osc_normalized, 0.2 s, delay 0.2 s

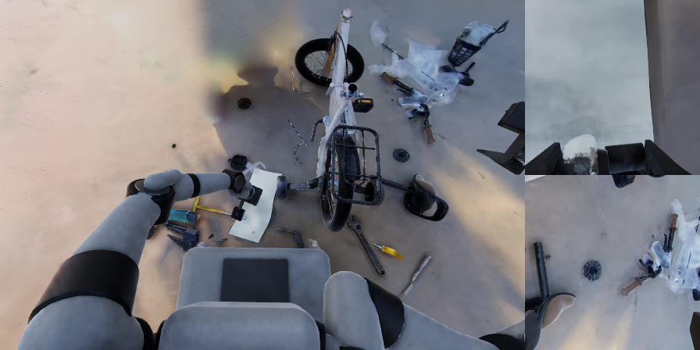R 380 -531 532, 69 11 -71, 67 -44 59, 89. L 415 30 47, 19 -7 -98, 39 92 1, 46. Camera 89 -34 933, 43 1 -90, 0 -100 -1

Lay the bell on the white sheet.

[0.000, 0.000, 0.000, 0.000, 0.000, 0.000, -0.98, -0.001, -0.017, -0.028, 0.000, 0.000, 0.000, 0.98]
